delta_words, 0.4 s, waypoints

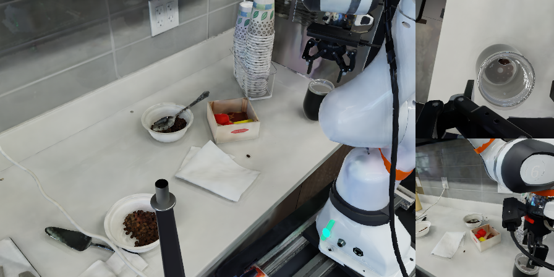R 359 597 992, -6 99 -9, -87 -1 49, 84. Camera 745, 1 65 76, 100 -2 0

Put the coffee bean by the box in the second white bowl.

R right 1 away 1 tipaway 0
